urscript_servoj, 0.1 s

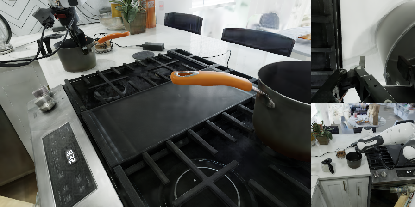R joints -3 8 -9 -115 2 136 25, 626 -131 96, 20 -4 -98, 61 79 9, 51. Camera -58 -641 333, 80 25 -54, 26 -96 -5
servoj([-0.0508, 0.1463, -0.1639, -2.0020, 0.0414, 2.3734, 0.4336])
rq_move(101)

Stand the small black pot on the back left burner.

servoj([-0.0548, 0.1364, -0.1611, -2.0234, 0.0656, 2.3851, 0.4239])
rq_move(223)
